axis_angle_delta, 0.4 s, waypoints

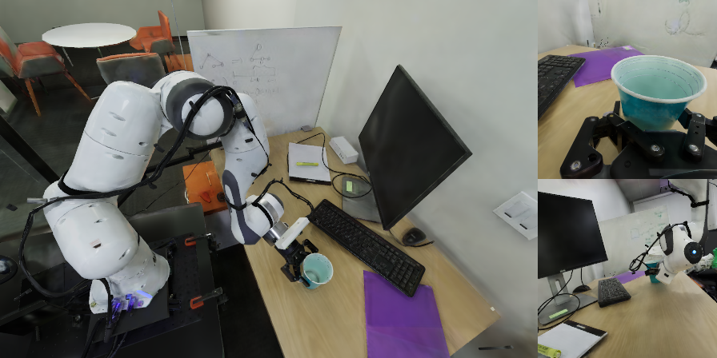R 526 -166 56, 48 -82 -31, -87 -50 0, 82. Camera 250 -332 800, 26 62 -74, 94 -32 7

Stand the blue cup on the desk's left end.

position: -0.1 0.2 2.4; rotation: -0.53 -0.25 -0.81 0.1; gripper: 8.2
